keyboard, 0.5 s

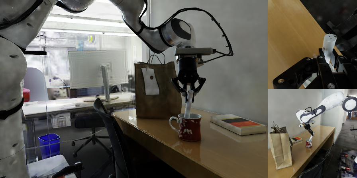R 210 123 669, -8 86 -50, -99 -2 13, 19. Camera 297, 0 12 99, 100 3 0

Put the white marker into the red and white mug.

> d1 f24 w7 k2 x19
